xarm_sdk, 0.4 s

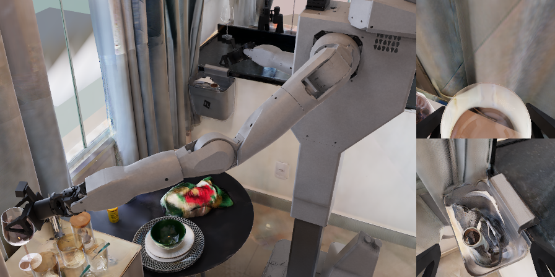R 671 -628 278, 75 -33 -57, -40 -91 -1, 88. L 746 862 376, 85 40 -34, 43 -90 0, 76. Base. Camera -199 1527 1349, 34 -75 -56, -91 -42 0
right.set_servo_cartesian([670.6, -627.6, 278.0, -179.3, -55.0, -24.4])
right.set_gripper_position(832)
left.set_servo_cartesian([745.6, 861.6, 376.2, 179.7, -70.1, 25.8])
left.set_gripper_position(717)
base.move(0.0, 0.0, 0.0)

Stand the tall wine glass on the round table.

right.set_gripper_position(850)
left.set_servo_cartesian([748.0, 860.1, 460.3, 180.1, -70.6, 25.2])
left.set_gripper_position(675)
